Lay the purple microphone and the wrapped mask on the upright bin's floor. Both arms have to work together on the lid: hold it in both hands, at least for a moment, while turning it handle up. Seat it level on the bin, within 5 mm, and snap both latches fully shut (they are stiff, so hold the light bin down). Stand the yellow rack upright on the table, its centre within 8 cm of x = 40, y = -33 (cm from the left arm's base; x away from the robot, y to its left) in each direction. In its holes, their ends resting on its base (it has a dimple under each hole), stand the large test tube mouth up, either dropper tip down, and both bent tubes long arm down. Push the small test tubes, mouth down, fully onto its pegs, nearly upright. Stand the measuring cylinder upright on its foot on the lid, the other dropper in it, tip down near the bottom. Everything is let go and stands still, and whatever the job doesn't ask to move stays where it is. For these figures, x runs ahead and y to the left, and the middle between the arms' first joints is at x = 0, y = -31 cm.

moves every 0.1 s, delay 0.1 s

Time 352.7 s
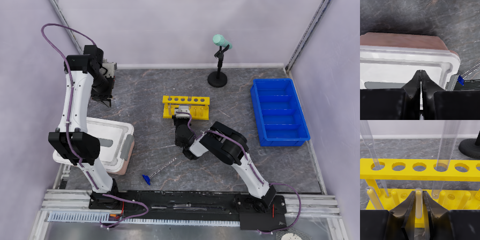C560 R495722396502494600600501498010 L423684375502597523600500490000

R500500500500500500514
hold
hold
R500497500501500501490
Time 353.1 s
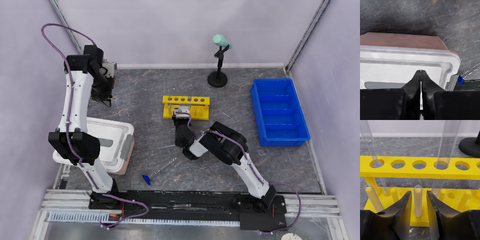C560 R495723395502495600600499498023 L423684375502597523600500490000

R500492500501500502488
R500492500502500502491
R500492500
R500492500
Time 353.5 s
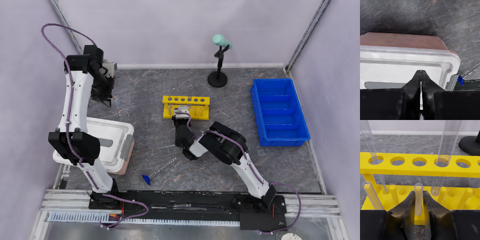C560 R495724395502495600600498498012 L423684375502597523600500490000

R500492500
R500492500502500502508
R500493500501500502508
R500494500501500502506
R500495500
R500495500
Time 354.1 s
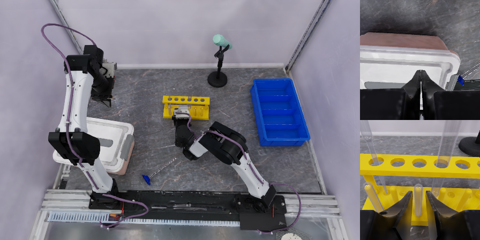C560 R495723395502495600600499498019 L423684375502597523600500490000

R500495500
R500495500
R500495500
R500496497
R500497493
R499497484
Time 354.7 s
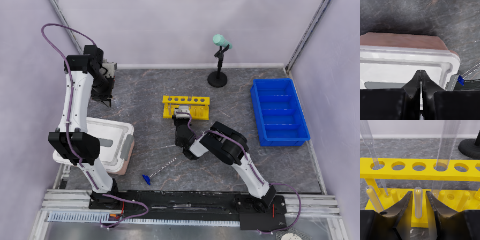C560 R496722395502494600600500498019 L423684375502597523600500490000

R500495477
R498486473
R497479472
R501472476498501501500
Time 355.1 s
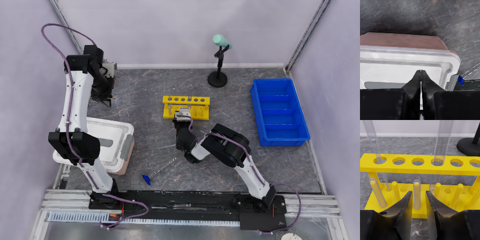C560 R496719390500494600600500500019 L423684375502597523600500490000

R506471480495502501500
R515480480489502500508
R519491479483501500508
R524507476478502499511
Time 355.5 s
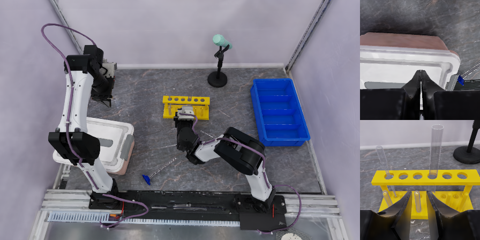C560 R498705384501495600600506499024 L423684375502597523600500490000

R527519474475502498505
R531530472473505497507
R535539470471507496500
R538543469471509496506
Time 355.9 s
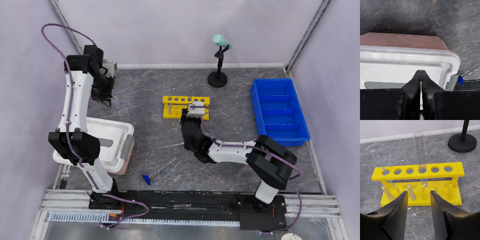C560 R505700377501511599599513497033 L423684375502597523600500490000

R541542469472511496500
R541539469474514497500
R540534470476516497500
R540531471478519497500
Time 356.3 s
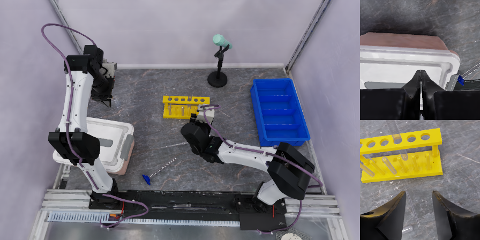C560 R515708369509534594598512487038 L423684375502597523600500490000

R541530471480520497500
R542531471482522496500
R541531472484523494500
R532525480488518494500
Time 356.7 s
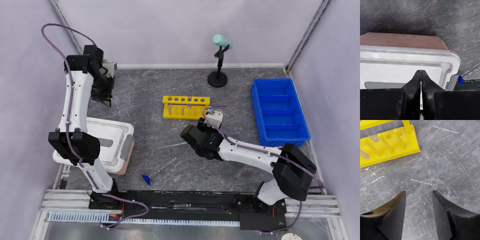C560 R524714361522549584594511469038 L423684375502597523600500490000

R527527484490516492500
R524527487492514492500
R521525489494513492500
R516523492495510493500
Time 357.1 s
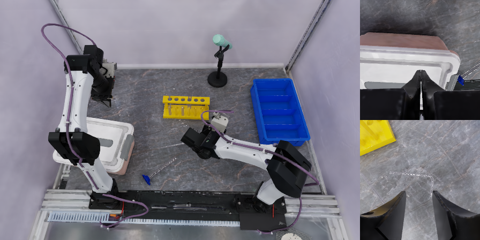C560 R530720356534556576589507455038 L423684375502597523600500490000

R513519495497507493500
R510517497498505493500
R510517498498504492500
R511518497497503492500
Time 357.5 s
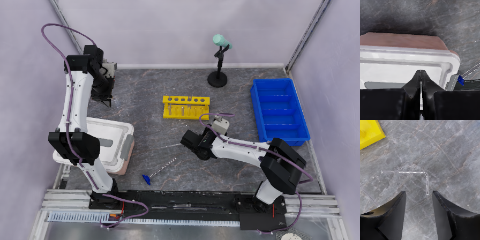C560 R531724355538558573586507450038 L423684375502597523600500490000

R511516497497502492500
R511516497498502492500
R510518498498502492500
R510517498498502492500
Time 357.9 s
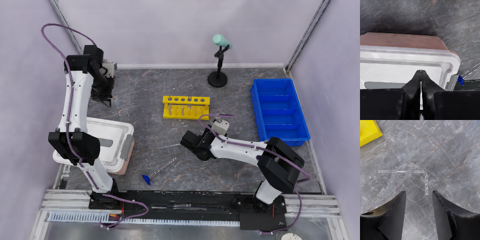C560 R531726355538558572586506449038 L423684375502597523600500490000

R510515498498501491500
R510512498498501492500
R510511498498501492500
R510510498498501491500
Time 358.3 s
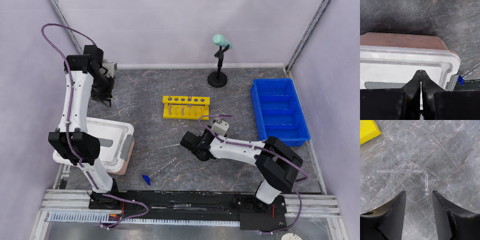C560 R531727355539558572586507449038 L423684375502597523600500490000

R510510498498501491500
R510509498498501492500
R509504499499501494500
R507499500501501496500
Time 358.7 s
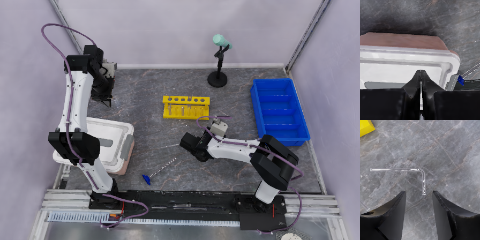C560 R532730354541558570586502448038 L423684375502597523600500490000

R506497500501501497500
R504497501
R502498501
hold
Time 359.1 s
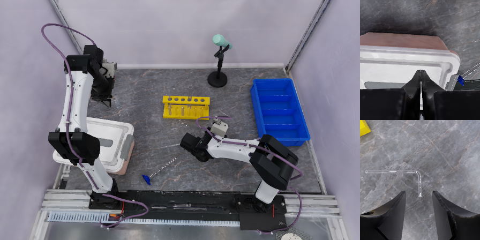C560 R534730354543557570585500448038 L423684375502597523600500490000

hold
hold
hold
R498500501
hold
R498499501
R498499501
R498499501
R498499500
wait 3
R499503500
R499507501
R499514501500500500493
R500520500500500500493
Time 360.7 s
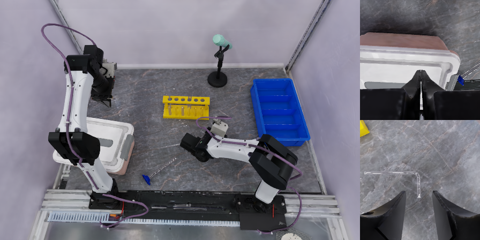C560 R534730354544556570585499447037 L423684375502597523600500490000

R501520500500500500494
R503519499
R502516499
R502516499
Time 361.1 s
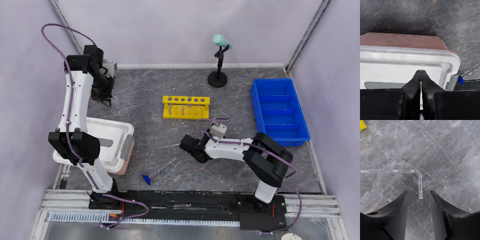C560 R533735355544557570585499447031 L423684375502597523600500490000

R503513498
R504513498
R504512498
R504513498
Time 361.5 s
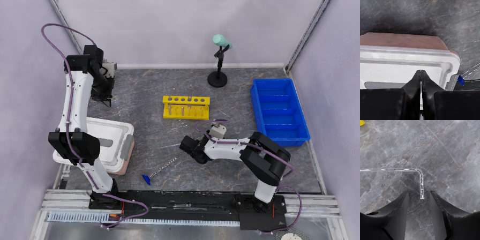C560 R533737355543557570585500447031 L423684375502597523600500490000

R504512498
R504511498
R504508498
R505507498
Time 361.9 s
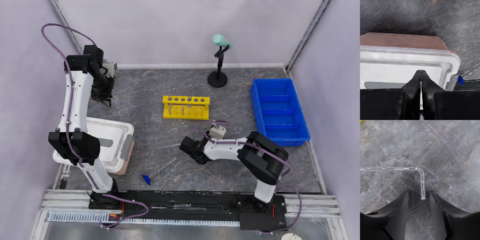C560 R533739355543557570585500447031 L423684375502597523600500490000

R505506497
R505506497
R505506497
R505505498
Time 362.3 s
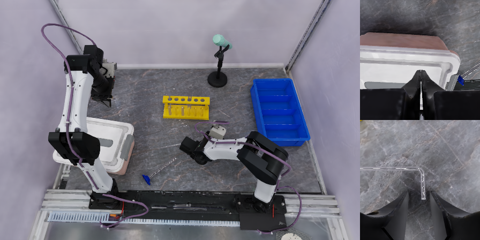C560 R533740355543557570585500447031 L423684375502597523600500490000

R503503499
R502503499
R501503498
R500503498
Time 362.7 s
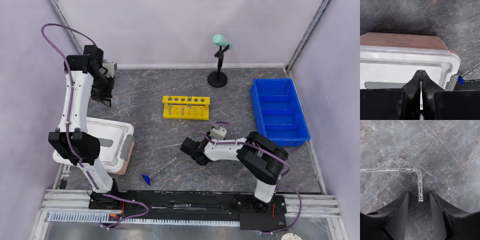C560 R534740355544555571585500447031 L423684375502597523600500490000

R500503498
R500503498
R500503498
R500503498
R500503498
R500503498
R500503498
R500503498
R500503498499500501469
R500502498499500500469
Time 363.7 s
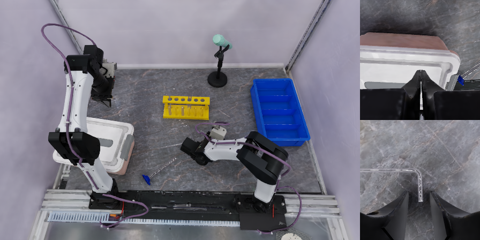C560 R534740355544555571585500447026 L423684375502597523600500490000

R499502498499500501480
R498502498
R498502498
R498502498
R498502498
R499502498
R499502498
R498502498
R499502498
R498502498
R498502498
R499502498
R499496498
R499491498
R498478499499499501496
R498465501499498500496
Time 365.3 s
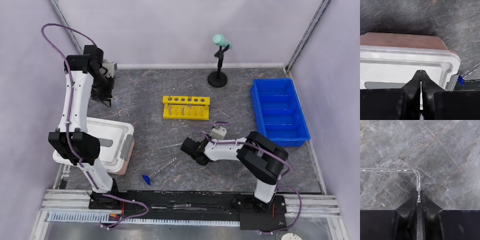C560 R534740355544555571585499447005 L423684375502597523600500490000

R496452508498494497496
R495440518500490494496
R494433529502485491496
R494431533502481488496
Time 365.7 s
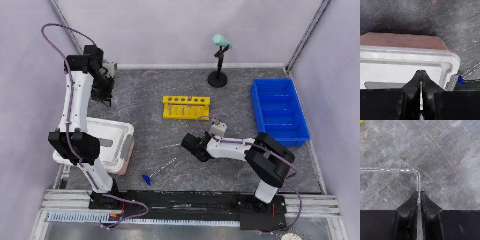C560 R534733355542559569587494452005 L423684375502597523600500490000

R495430535503479485496
R492429537504477484496
R491426538505477483496
R491424539507477483496
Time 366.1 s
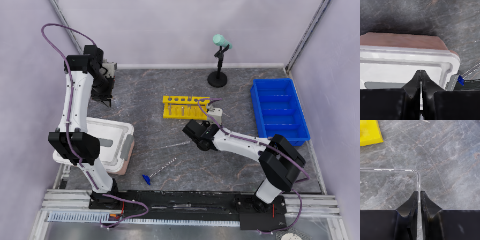C560 R534721363536558573593480470005 L423684375502597523600500490000

R492422538508478483496
R494421536509479482496
R496434527510485488496
R496432527511486487496
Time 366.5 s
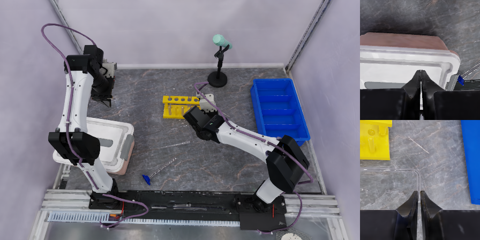C560 R532708372529554579592463491005 L423684375502597523600500490000

R498430526511486486496
R498423529513485484496
R498431524513489490496
R499432522513489488496
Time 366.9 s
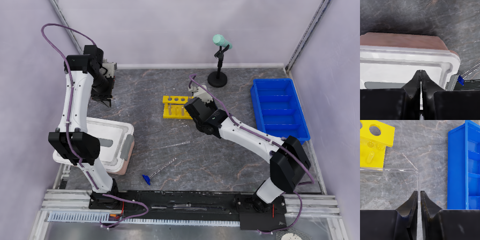C560 R532699378525550583585448505005 L423684375502597523600500490000

R501429520514489487496
R502420523515488485496
R502428518515492490496
R504426515516492490496
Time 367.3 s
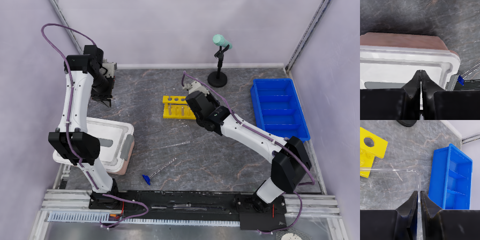C560 R532690383521545587574434516005 L423684375502597523600500490000

R506426512516492488496
R507430508517492486496
R508435505518493485496
R505450501518494485496
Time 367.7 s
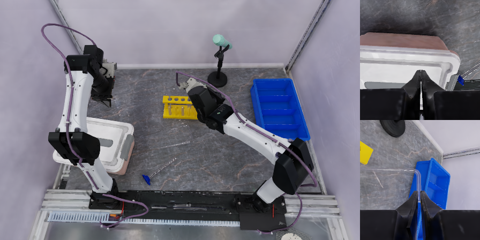C560 R532682386518538591559422521005 L423684375502597523600500490000

R503467498518495484496
R498482500517497482496
R492487502518498481496
R485486507520499482496
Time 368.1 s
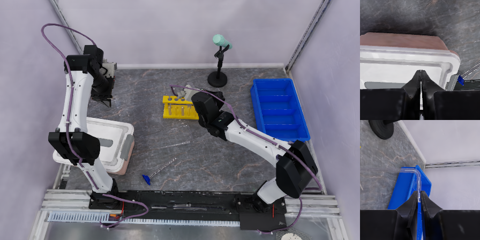C560 R533683387515530594539410522005 L423684375502597523600500490000

R481490512520501482496
R479492516519502481496
R479488517519503483496
R487477511517504491496
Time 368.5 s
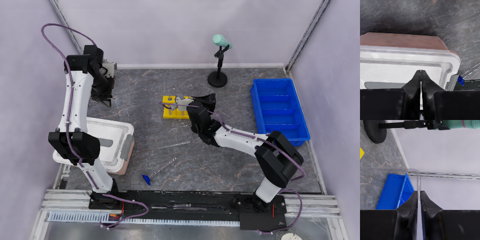C560 R526692392515519597513402517005 L423684375502597523600500490000

R490474508516505495496
R492472505515505498496
R491476505514505499496
R492478503512505501496
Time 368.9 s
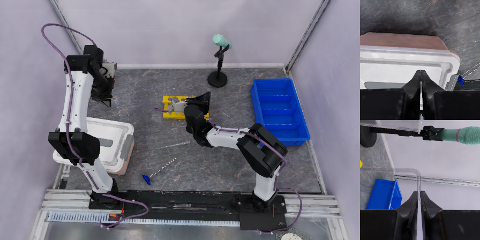C560 R523695396516510598498401511005 L423684375502597523600500490000

R494476501511504504496
R496477499510504506496
R497479499509504507496
R497482498509504507496
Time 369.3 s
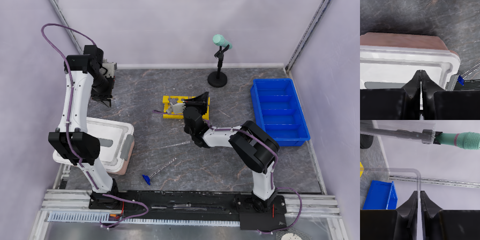C560 R522697397517507598494401508005 L423684375502597523600500490000

R497484498508504507496
R497486498507504507496
R498484497507504507496
R499480496508504508496
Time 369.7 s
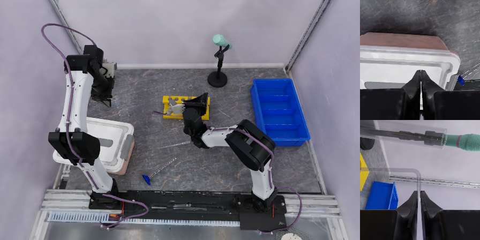C560 R521699398517506598493401507005 L423684375502597523600500490000

R499477496508504508496
R499477496508504508496
R499477496507504508496
R499478496507504507496
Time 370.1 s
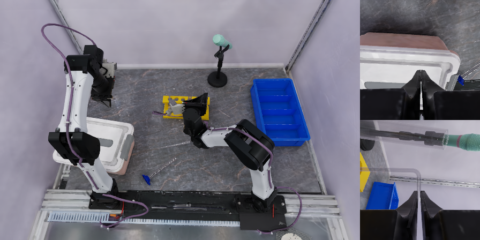C560 R521699398517505598493400507005 L423684375502597523600500490000

R499478496507504507496
R499479496507503507496
R499482498506502506496
R500487499504501504496
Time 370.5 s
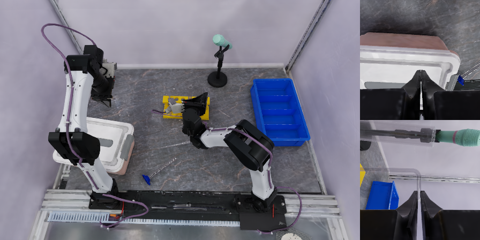C560 R521697397519502598497400503005 L423684375502597523600500490000

R501492500
R500495500
R500497500
R500497500
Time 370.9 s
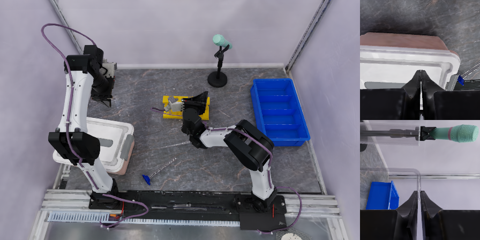C560 R521695397520500598499400500005 L423684375502597523600500490000

R500497500
R500497500
R499497500
R500497500
R500498500
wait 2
R500502501
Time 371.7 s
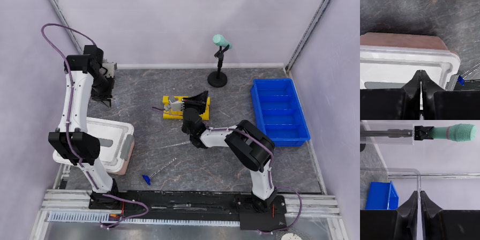C560 R521694397520499598500400499005 L423684375502597523600500490000

R500502501
R500502501
hold
hold
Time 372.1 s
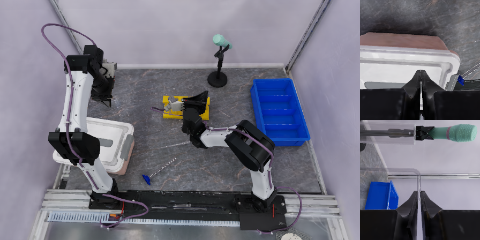C560 R521694397520500598499400500005 L423684375502597523600500490000

hold
R500502500
R500504500499500500496
R500506499498500499496
R500509499
R500511499
R500513499
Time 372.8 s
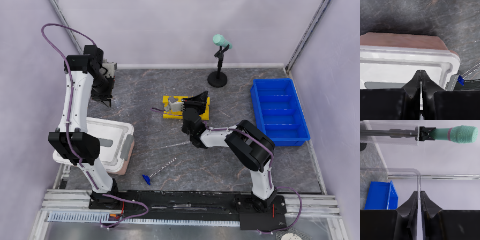C560 R521694397520501598498400501005 L423684375502597523600500490000

R500514499
R500517499
R500520499
R500522499
R500525499
R500528499
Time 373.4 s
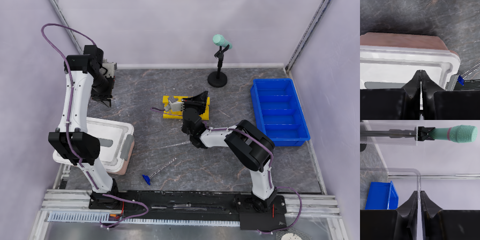C560 R521694397520500598499400500005 L423684375502597523600500490000

R500529498
R500530498
R501530498
R501530498
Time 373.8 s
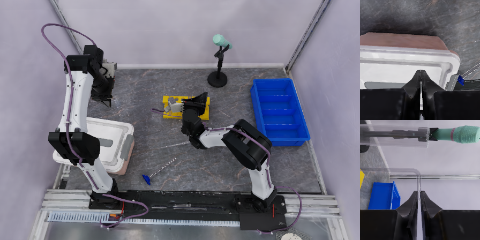C560 R520697397520500598499400500005 L423684375502597523600500490000

R501526497
R501526497
R501527497
R501529497
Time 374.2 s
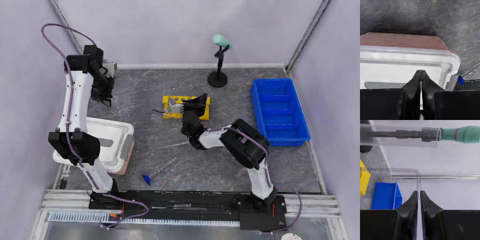C560 R520699397520500598499400500005 L423684375502597523600500490000

R501528497
R502527497
R502526497
R502528497
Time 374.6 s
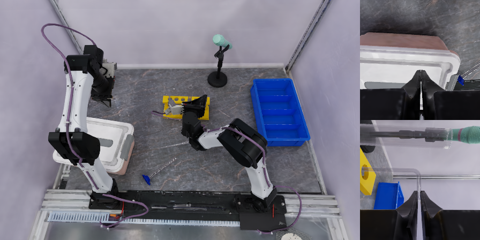C560 R520702397520500598499400500005 L423684375502597523600500490000

R502527497
R502528497497500499496
R502527497
R502528497
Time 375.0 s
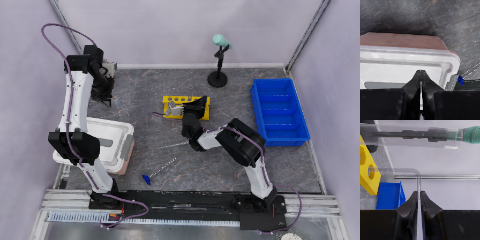C560 R520704397520500598499400500005 L423684375502597523600500490000

R502528497
R502528497
R502528496
R502529496
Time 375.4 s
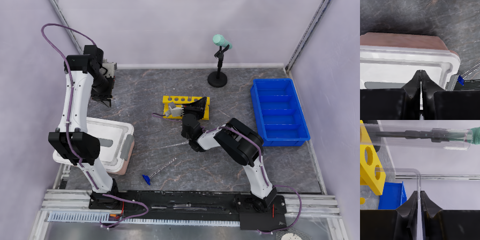C560 R520706397520501598499400501005 L423684375502597523600500490000

R502527496
R502527496
R502527496
R503528496
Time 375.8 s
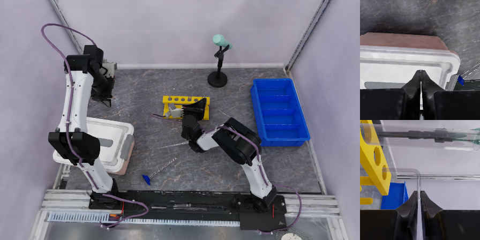C560 R520708398520501598499400501005 L423684375502597523600500490000

R502529496
R503529496
R503525496
R503522496
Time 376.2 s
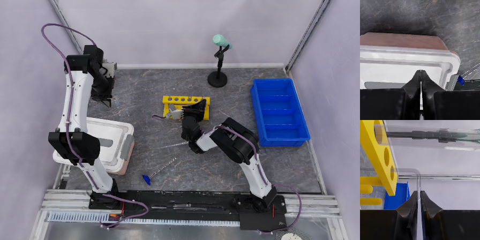C560 R520711398520501598499400501005 L423684375502597523600500490000

R503520496
R503519496
R503520496
R503520496
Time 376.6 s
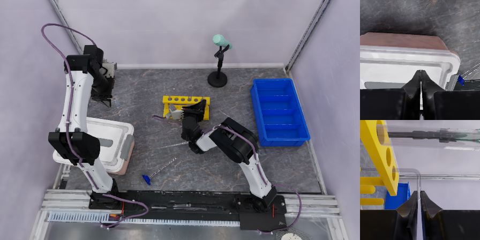C560 R520712398520501598499400501005 L423684375502597523600500490000

R502518496
R501511497
R500503498
R499498499
